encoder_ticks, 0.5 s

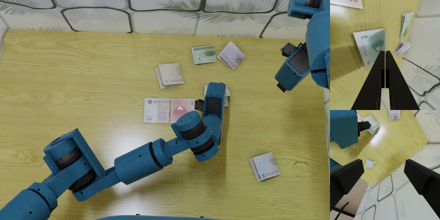R joints -115 -110 -94 102 -154 -56 125, 438 -279 287, -1 1 -100, 70 -71 -2, 68. L joints 39 116 145 65 3 -82 31, 461 -131 56, 68 -17 -71, 73 2 69, 1. Camera 66 5 1229, 28 1 -96, 4 -100 0
736,792,975,3209,294,1411,3471,68,2495,3363,3698,2788,2082,1115,2398,1

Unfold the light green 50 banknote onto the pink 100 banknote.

736,792,975,3209,294,1411,3471,69,2342,3358,3746,2845,1936,1001,2335,0
